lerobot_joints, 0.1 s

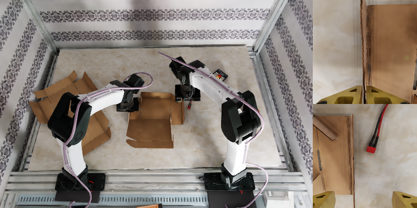R joints 28 108 89 -66 8 28, 335 -147 114, 14 -9 -99, -2 -100 9, 49. L joints -30 108 71 -43 -10 -31, 332 124 44, 25 6 -97, -2 -100 -7, 1. Camera -179 -23 966, 50 1 -87, 0 -100 -2
{"right_j1.pos": 27.9, "right_j2.pos": 108.1, "right_j3.pos": 88.7, "right_j4.pos": -66.0, "right_j5.pos": 8.2, "right_j6.pos": 28.4, "right_grip.pos": 53, "left_j1.pos": -30.2, "left_j2.pos": 108.1, "left_j3.pos": 71.2, "left_j4.pos": -42.5, "left_j5.pos": -9.8, "left_j6.pos": -30.6, "left_grip.pos": 1}

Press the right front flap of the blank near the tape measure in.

{"right_j1.pos": 27.1, "right_j2.pos": 112.0, "right_j3.pos": 92.1, "right_j4.pos": -63.3, "right_j5.pos": 5.7, "right_j6.pos": 26.7, "right_grip.pos": 54, "left_j1.pos": -30.2, "left_j2.pos": 108.1, "left_j3.pos": 71.2, "left_j4.pos": -42.5, "left_j5.pos": -9.8, "left_j6.pos": -30.6, "left_grip.pos": 0}
